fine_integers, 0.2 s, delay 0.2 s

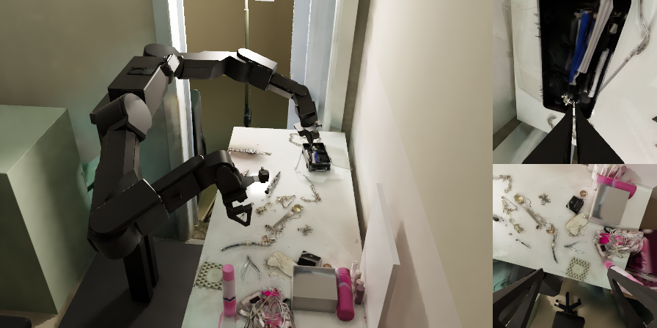R 358 -338 237, 32 9 -94, 25 -97 0, 99. L 574 329 64, 20 3 -98, -93 -31 -20, 3. Camera 455 -1309 1062, -8 82 -56, 100 9 0
35761,-33795,23726,-30268,-3809,-5203,9935,57358,32879,6380,-24253,17492,-2179,301

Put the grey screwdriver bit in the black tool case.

35771,-33803,23739,-30273,-3794,-5231,9919,59531,33165,7743,-23226,18199,-2522,56
